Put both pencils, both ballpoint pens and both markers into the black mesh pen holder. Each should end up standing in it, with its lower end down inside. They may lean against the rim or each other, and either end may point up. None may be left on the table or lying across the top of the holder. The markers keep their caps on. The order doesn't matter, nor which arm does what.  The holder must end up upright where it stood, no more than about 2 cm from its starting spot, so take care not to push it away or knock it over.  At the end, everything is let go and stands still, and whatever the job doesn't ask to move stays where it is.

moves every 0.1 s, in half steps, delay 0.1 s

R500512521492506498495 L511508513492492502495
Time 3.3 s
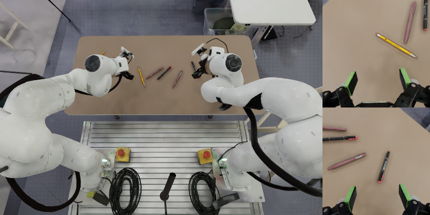C566 R551726410481584551577480561081e599620285 L445732409520587546583510445081e395622289

R498524540482512495495 L520514525485484505495
R497528554468516488486 L525514533473474510487
R496524548458520485491 L521512528465466512492
R496516544452522484483 L516508525461464512485
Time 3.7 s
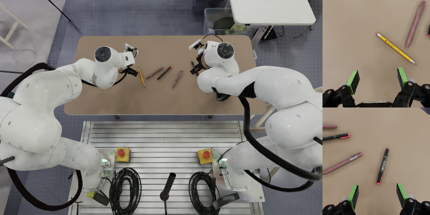C566 R551732417490592537581487556070e595621297 L449736413510593535590506457071e400623297

R496518544452522484490 L519508527460464509492
R497524546450520487481 L517514526459462507484
R498522547450520487490 L521510524460462502491
R497520546448520486482 L522510522459464499484
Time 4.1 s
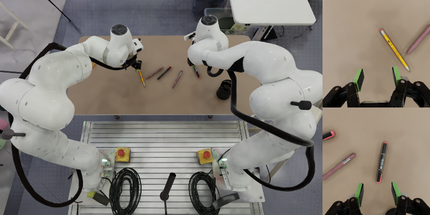C566 R551737425503600502589496546050e590628319 L452738417498600507598503482054e405627314

R494520547450518483491 L521510524458464497492
R492518546454514483491 L520510525458464497488
R495514541462512485500 L521510524458464497495
R498504527477508492500 L514504515476480498495
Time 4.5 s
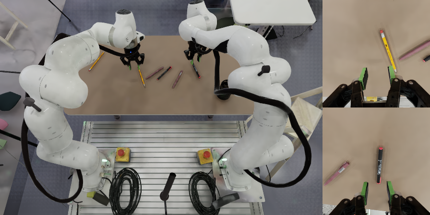C566 R550742433512594468594500535036e584648345 L456742421503597476599500510039e409636333

R498508531485506494500 L513504517481484496500
R495512536487506495500 L515502511475476495500
R496512528490504497500 L518512524474478492500
R499510513 L521522535481484494500
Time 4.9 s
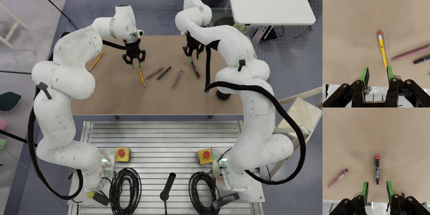C566 R550745439514589456595500530036e579666358 L459743424511591460597500526036e410644344

R500490500 L519506515492494498500
R498488499 L507494504
L498492499
R500504500 L497498498
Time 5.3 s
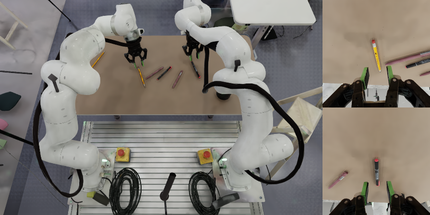C566 R549745440514588455595500530036e579671360 L462745427514588455595500530036e411652350

hold
hold
hold
hold
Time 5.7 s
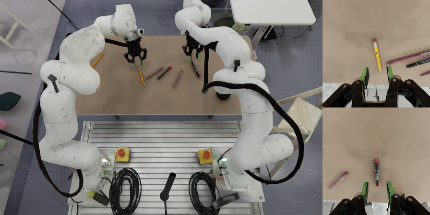C566 R549745440514588456595500530036e578671360 L462745427514588455595500530036e411651350

R499520497
R500540496
R499552497500500500494
R499546497500500500494
R498532499500500500494
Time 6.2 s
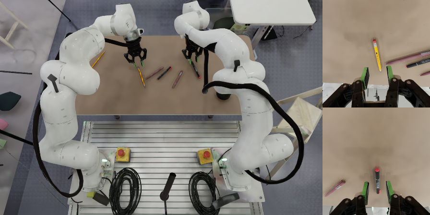C566 R549753439514588455595500530032e578672360 L462745427514588455595500530036e411651350

R500528500
R499516502500500500471
R499510502500500500472
R499504502502500501475
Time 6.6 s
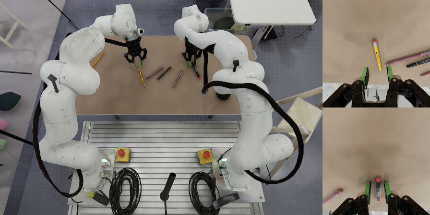C566 R549758439514588455595500530021e578673360 L462745427514588455595500530036e411651350

R502504501500500500484
R504480498500500500491
R505456496500502500491
R514420483506510501491
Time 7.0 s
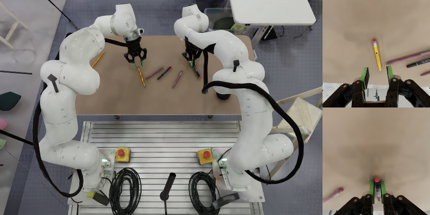C566 R549756439514588455595500530010e579670359 L462745427514588455595500530036e411651350

R524402470511518504491
R531414458522530506491
R528434459531538506491
R527458458536540502491
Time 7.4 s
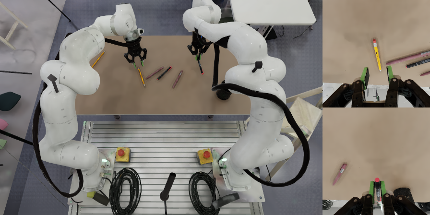C566 R554736434505593464599500512010e585649346 L462745427514588455595500530036e411651350

R527460458537538500491
R526460459539536497491
R527462460538538494491
R530462460537538491491
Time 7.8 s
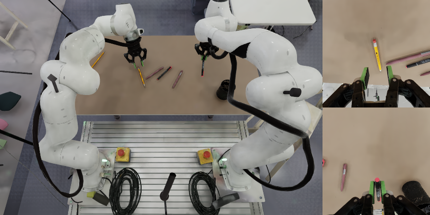C566 R559727427498599487599500486010e591629324 L462745427514588455595500530036e411651350

R531462462536536489491
R534462462536536486491
R532462461535538483491
R533464459533538479491
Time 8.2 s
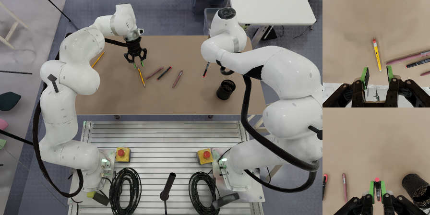C566 R567717418508598516589501454010e596621298 L462745427514588455595500530036e411651350

R534466460532538477491
R539464456532534472491
R542462450533532470491
R550462441533524466491
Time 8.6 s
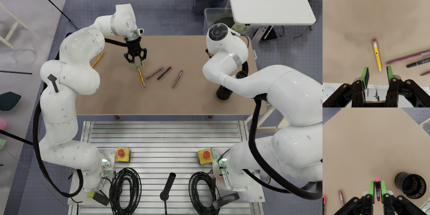C566 R575709409531589533573500432010e597621279 L462745427514588455595500530036e411651350

R555464437535514463491
R559472430531512467491
R561478426523512472491
R550486441512510484491
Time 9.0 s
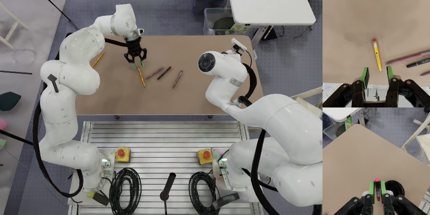C566 R585703397553572545565500424010e596625261 L462745427514588455595500530036e411651350

R537494455507508492491
R517500478
R504500493
hold
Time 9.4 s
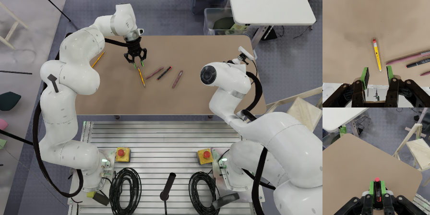C566 R593701387561565546560500420010e596630249 L462745427514588455595500530036e411651350

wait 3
R499518502 L500520500
R499538502 L498540499
R500562504 L500552500500500500494
R500570504 L499546502500500500494
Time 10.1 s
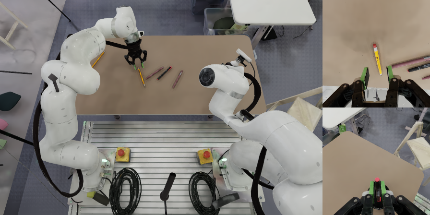C566 R593707387561565546560500420010e595629251 L462750427514588455595500530036e411652351

R500570504 L499532502500500500493
R500566504 L500526500
R500554504 L500518500500500500470
R500548504 L500510500500500500471
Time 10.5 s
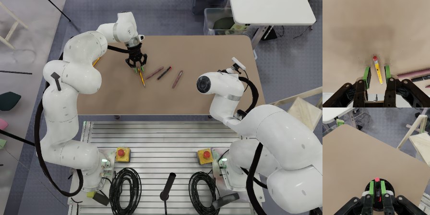C566 R593720387561565546560500420010e592626257 L461757427514588455595500531028e412654352

R501536503 L499504502500500500473
R501530503 L501502503500500500482
R501516503501498498519 L504476500500500500492
R499508502501498498519 L510450499500502500494
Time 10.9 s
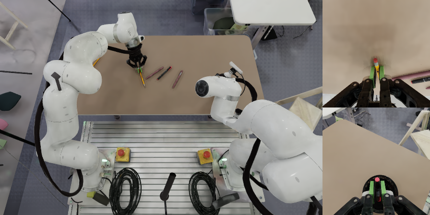C566 R593729388561565546560500420010e589625263 L462757427514588455595500531006e412654352

R500500500500500500518 L536416489500508500494
R500500500500500500509 L564404481502514501494
R488476489500496500500 L595416471511528504494
R473452478500492500500 L607430469520538505494
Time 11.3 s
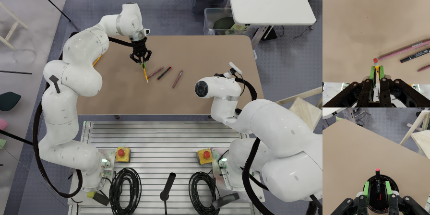C566 R592729388561564546560500420029e589624264 L469743425512589456597499525006e414651349

R515440495492502514500 L606448468528542504494
R567452520481514526500e540498498 L594458477531544502494
R590478549469496533500e545484530 L586464478534544497494
R571496550468474535500 L590464475536542493494
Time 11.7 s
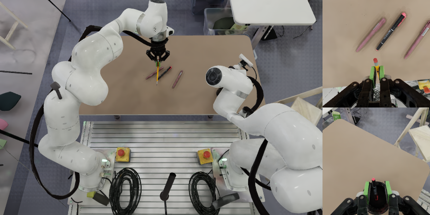C566 R599718390553575539559500420029e596626257 L494729418498597476599500488006e423646340

R561506535471466534500 L588464474537540491494
R562500536471464530500 L589464477535540490494
R555500541471462527500 L592464476534540485494
R556502539469462526500 L593464475533540482494
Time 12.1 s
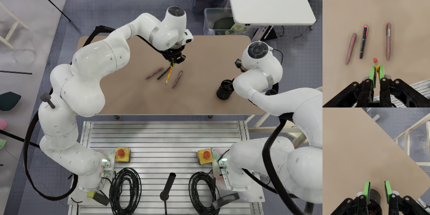C566 R612719397529590532575499434029e605624264 L512721413500600500592500461006e425639330

R557500537467462522505 L591462474533540479494
R556498539466460520505 L595462476531540478494
R556498539468464516506 L599460476529538473494
R556498539472470512500 L602460475529538470494
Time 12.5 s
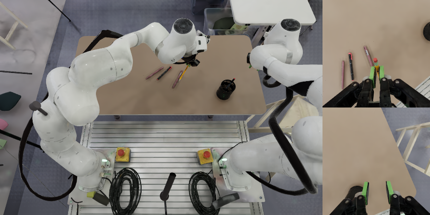C566 R627719405505599511592499461034e612621282 L536711407522595524573500431006e425635322

R552496534483482506500 L612460470529532466494
R547498531491494504500 L621460466528526463494
R523498516 L631466464525520464494
R505498503 L631472469520514465494
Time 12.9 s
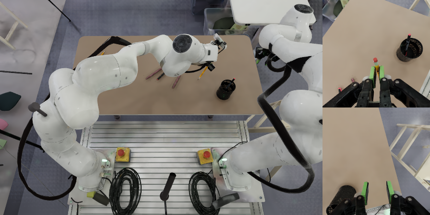C566 R637719412501600500596499471035e609621298 L561702399552578534555500416006e427635321

R492498498 L621480475514510476494
R497500498 L607486478509508484494
L582490485504506493494
L566496489502504497494
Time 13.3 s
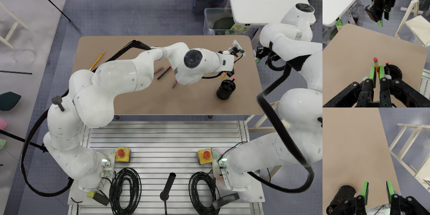C566 R637719412500600500596500472035e609622299 L586698392567565535547500412006e438643324

L532502500
L511500504
L496498507
L497500505
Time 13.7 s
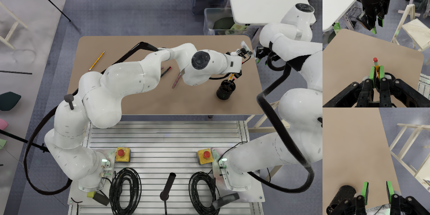C566 R637719412500600500596500472035e609622299 L592698391568564535546500411006e443647325

hold
hold
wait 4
L500520500
L500540500
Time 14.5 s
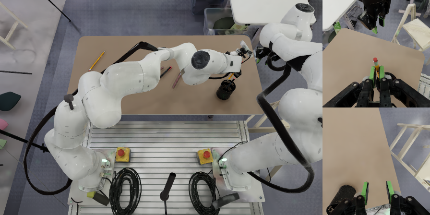C566 R637719412500600500596500472035e609622299 L592698391568565535546500411006e443647325

L501564498
L503570499
L500570500
L500564500
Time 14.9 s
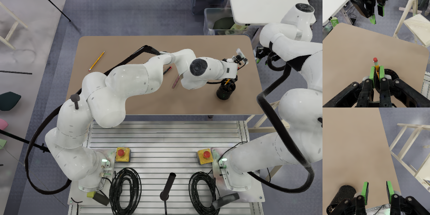C566 R637719412500600500596500472035e609622299 L592710391568565535546500411006e445650326

L500556500
L503548499
L502536501
L500528500
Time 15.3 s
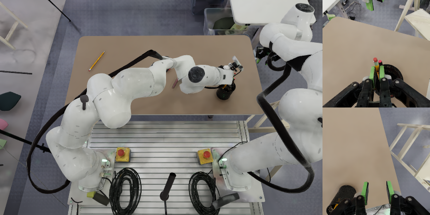C566 R637719412500600500596500472035e609622299 L592723391568565535546500411006e449654327

R471504502500496500500 L500514500501500498522
R443508507499490502500 L501506498501502498522
R407514514496490500500 L500500500500500500521
R392518519493494500500 L497500501500500500512
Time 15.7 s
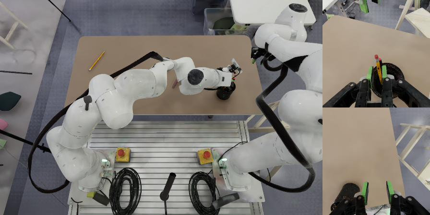C566 R629720413499600499597500476035e607622300 L592726391568564535546500411020e449655327

R378522520489504503500 L476482489
R377520522486512504500 L454462480
R378518520484516504500 L410450476498498503500
R372518522484518504500 L385456476495496509500
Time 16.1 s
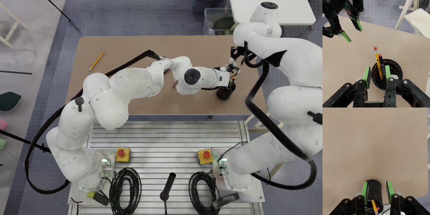C566 R606724416497600492596500474035e602622306 L588723389568564535546500411028e446650325

R376518524484520504500 L364476480488492521500
R377518522483520506500 L358488486483492530500
R375518521483520509500 L359498493478492534500
R374518523484522507500 L361506497477490535500
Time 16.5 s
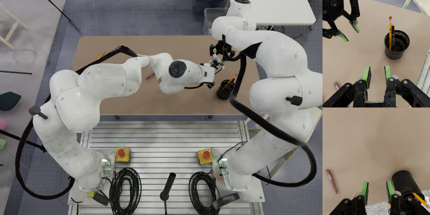C566 R578728419492598481592500460035e593627318 L561716386557575534551500414028e427634318

R374518523484524507500 L363510498476490534500
R372518522483524509500 L364504496476488534500
R374520523485524510500 L361504497474488533500
R374520523487524511500 L363504498474486533500
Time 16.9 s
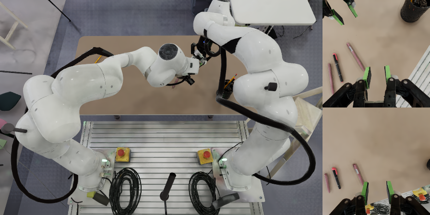C566 R551732423482594472583500444035e584634329 L531717386532592523558500419028e416627308

R374524523487522511500 L368504498473484531506
R377530522488518509500 L367504500474484529506
R394534520492510507500 L383502500479486520507
R407534518497502505500 L395502498486486513500
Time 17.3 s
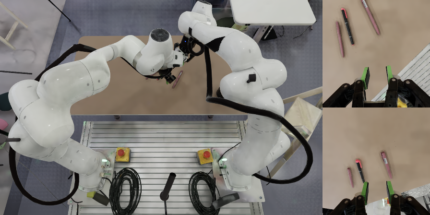C566 R521738427469589467573499431035e576644339 L498719387505600505569500428034e410624303

R432528514 L420504495493488505500
R446528513499498502500 L437504494496492502500
R474516508e481526512 L471502498
R494504506 L495502497
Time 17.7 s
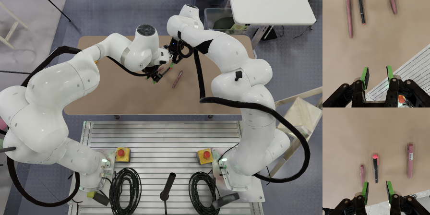C566 R508744429468588466573500432035e571651344 L483719387500600501575501433036e406623299

R503496502 L506500497
R502498501 L503500499
R502504501
R502504501
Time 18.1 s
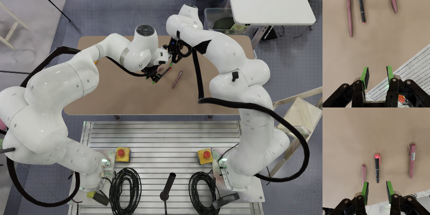C566 R507744430468588466573500432035e569653344 L482719387500600500575500433036e406623299

hold
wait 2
R500522500
R500544500
R500556500500500500495
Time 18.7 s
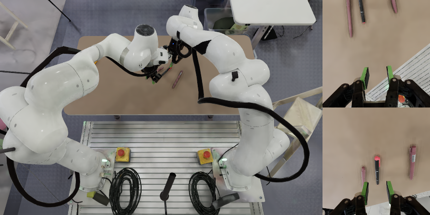C566 R507747430468588465573500432035e569653345 L482719387500600500574500433036e406623299

R500550500500500500495
R500534500500500500494
R502528501
R500516500500500500470
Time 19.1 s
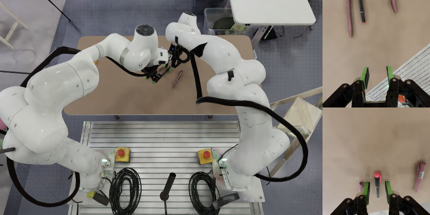C566 R507756430468588465573500432029e568657347 L482719387500600500574500433036e406623299

R500508500500500500472
R500502500500500500475
R501504498500500500484
R505482496501500498490
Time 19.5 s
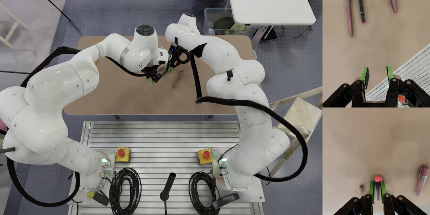C566 R507758430468588465573500432010e568657347 L482719387500600500574500433036e406623299

R507460495501500498490
R527424485502502497490
R544408475502504497490
R569410459512506486490
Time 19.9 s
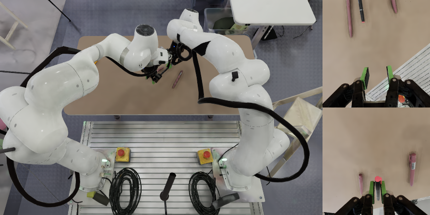C566 R510747429468589467572500431010e570650342 L482719387500600500574500433036e406623299

R584420449522506478490
R587434441531506467490
R592444444535508463490
R592450449536508461490 L507516525497498501500
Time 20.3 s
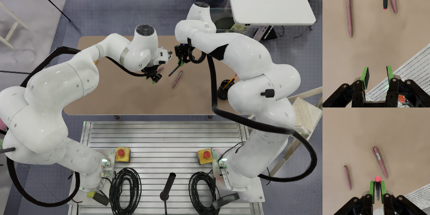C566 R528730420484597484569500428010e580632323 L482719387500600500574500433036e406623300

R593450447535508463490 L512530551496498502500
R593446450534510460490 L521550588490506510500
R592446451534510460490 L528556604484514516500
R591448450533510459490 L531558615480518523500
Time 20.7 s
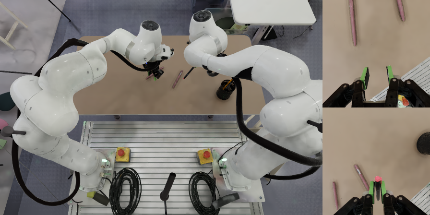C566 R547718410512599510564500423010e595622302 L485727399496600494572499431036e412629314

R593450450533512459490 L531554615481518521500
R555472472518508476490 L521526567489510515500
R555476469518510476490 L517520556493508512500
R580468465524514466490 L513526565492512514500
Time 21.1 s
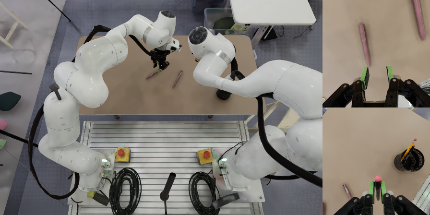C566 R561709401534591526560500420010e606620289 L490738417483597484566499425036e424646340

R599460444529518457490 L520542574491508511500
R600466438525520461490 L521542565494502506500
R594480452515520469490 L509506533
R580486456511518481490e508508454 L502486508
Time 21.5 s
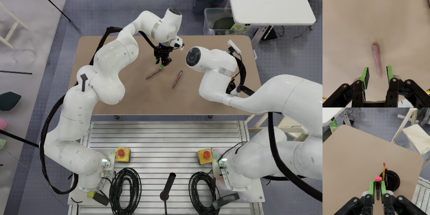C566 R582702390563570533547499412010e611622278 L493746430476595480562499421036e435667351

R567490463506516490490e510508455 L499494497
R555494469503514495490
R525502484501506498490
R506500497
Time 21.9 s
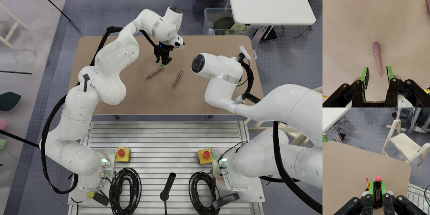C566 R594701383571564528537500407010e613623271 L493745430476595480561499421036e435668351

hold
hold
hold
hold
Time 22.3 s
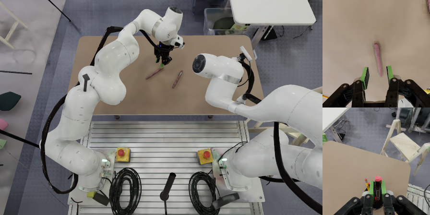C566 R595701383571564528537500407010e613623271 L493745430476595480562499421036e435668351

hold
R501520498 L500520500
R501540498 L500542500
R502564501 L500554500500500500494
R501572503 L502550501500500500494
R501572503 L501534503500500500493
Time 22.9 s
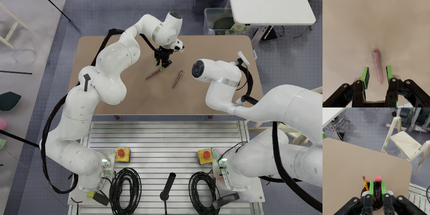C566 R595710383571564528537500407010e612622273 L493753430475595480561500421032e435669352

R501568503 L502528501
R501556503 L500516500501500498470
R501550503 L500510500501500498472
R501538503 L499502502500500500473
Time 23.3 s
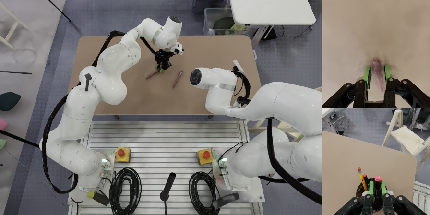C566 R595722382571564528537500407010e608621278 L493758430476595481561500421027e436670352

R501532503 L499504502500500500483
R501518503500502500518 L504480500500500500491
R501510503500502500518 L508456498500500500491
R501502503500500500518 L527422485500504500491
